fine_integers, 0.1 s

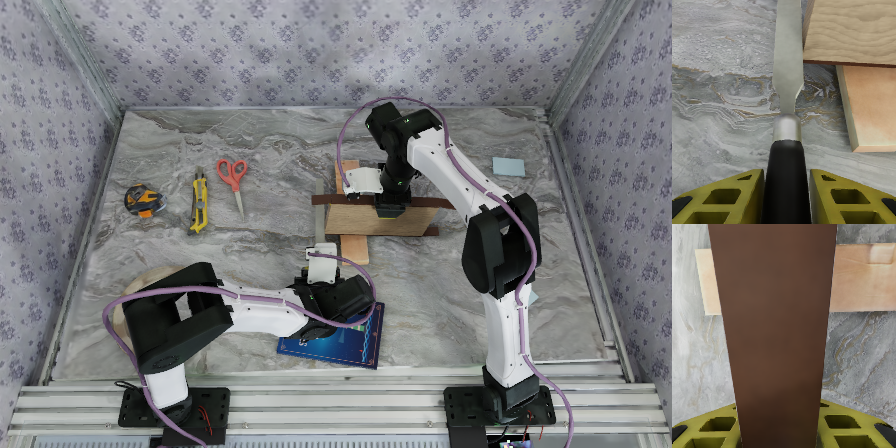R 377 -99 126, 0 13 -99, 100 4 1, 22. L 264 34 51, 80 4 -60, 3 -100 -3, 21. Camera -144 3 971, 49 0 -87, 0 -100 0
37673,-9906,12603,-21131,-21952,-1509,2198,26385,3398,5127,-27717,-177,-13951,2054

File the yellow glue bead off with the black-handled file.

37301,-9592,11807,-20969,-22103,-1319,0,27039,1453,4055,-28327,580,-13661,0
